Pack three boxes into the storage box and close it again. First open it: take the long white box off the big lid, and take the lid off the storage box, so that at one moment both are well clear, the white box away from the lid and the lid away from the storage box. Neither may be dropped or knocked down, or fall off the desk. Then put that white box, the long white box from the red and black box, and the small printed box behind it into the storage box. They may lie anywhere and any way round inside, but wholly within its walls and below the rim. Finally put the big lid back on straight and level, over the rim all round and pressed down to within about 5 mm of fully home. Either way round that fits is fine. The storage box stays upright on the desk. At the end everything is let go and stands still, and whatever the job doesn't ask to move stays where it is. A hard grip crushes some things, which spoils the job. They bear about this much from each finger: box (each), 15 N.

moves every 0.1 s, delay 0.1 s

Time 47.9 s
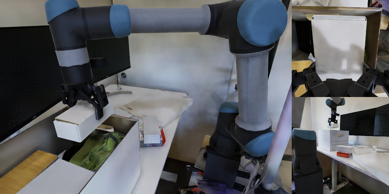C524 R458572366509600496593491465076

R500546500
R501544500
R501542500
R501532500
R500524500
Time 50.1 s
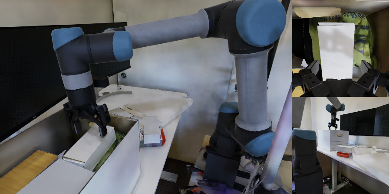C524 R459577367508600496593491465085

R521465533501491505500
R531484549502487507500
R535491556501485508500
R539498561502484509500
R539497562502483509500
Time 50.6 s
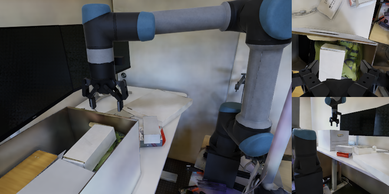C524 R472569387499600499599501483085

R539503561502485508500
R539509561502487507500
R537523557501491505500
R535531554501493504500
R532541549500497502500
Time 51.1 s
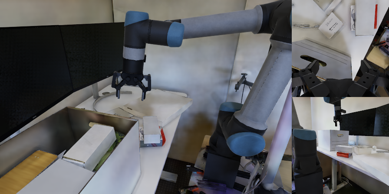C524 R489576413489599500599511502085

R530545547
R529548545
R529548545
R527542540
R523537536
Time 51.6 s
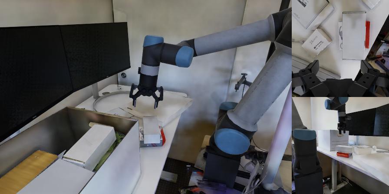C524 R502597434488599500599512503085

R516525524
R511518517
R504507507
R502503503
hold
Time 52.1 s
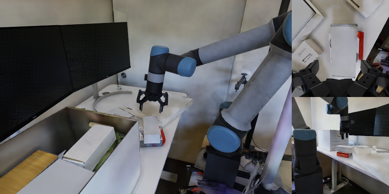C524 R507604441488599500599512503085

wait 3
R500506500
R500512500
R501528500
R502538499
R502543499
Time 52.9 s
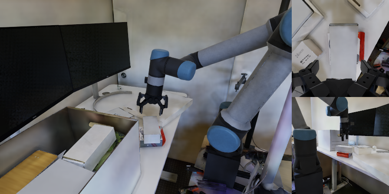C524 R507612441488599500599512503085

R501538500
R500534500
R500532500
R500527500
R500522500
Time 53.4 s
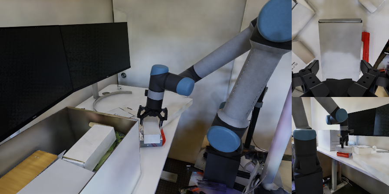C524 R507627441488599500599512503085

R500512499
R500506499
hold
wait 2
R500500500500501499491
R500500500500501499491
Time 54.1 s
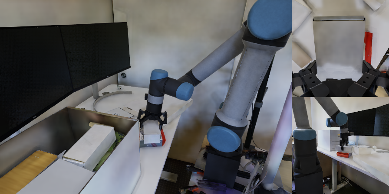C524 R507630440488599500599512503085

R500499500500501499491
hold
R500493500
R500489501
R500475501
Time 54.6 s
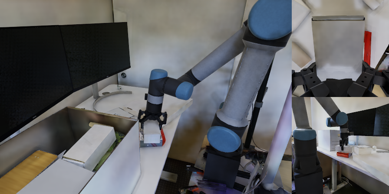C524 R508628440489599500599511502076

R499466501
R498449501
R498440501
R498431502
R499428501
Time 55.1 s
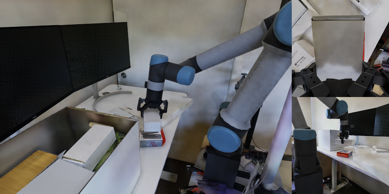C524 R507608440490599499599510502076

R499426501
R499426501
R497427499
R495427497
R488433488500502501500
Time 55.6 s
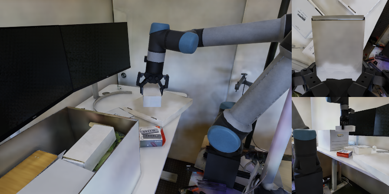C524 R507576440489599499599511502076

R481439480500504501500
R470455466500506500500
R463466459501507499500
R456483451501508499500
R454491449500509500500
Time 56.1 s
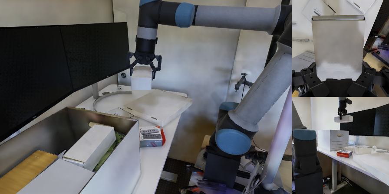C524 R493556425490599501599511493076

R452498447500509500500
R453498447500509500500
R452499447501509499500
R452499447500509500500
R451499447500509500500
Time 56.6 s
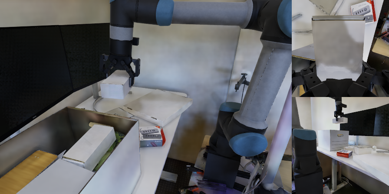C524 R472556401491600502597510480076

R452499447500509500500
R454499449500509499500
R456500452500508499500
R463500460500507500500
R469500466501506500500
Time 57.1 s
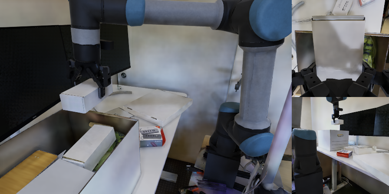C524 R452556379492600503594509467076

R481499478501504500500
R486499485
R494499494
R497499498
hold
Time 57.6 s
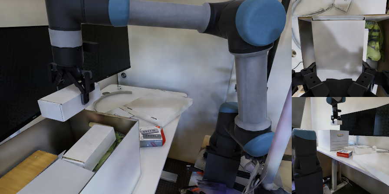C524 R446556373492600504593509464076

hold
R496500496
R492501492
R481505481
R473508473
R462511461
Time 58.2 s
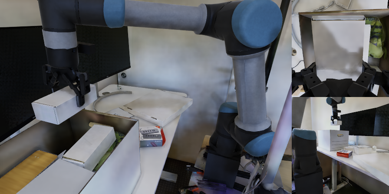C524 R441558367492600504593509464076

R457512455
R452513450
R452514450
R458519456
R464524462
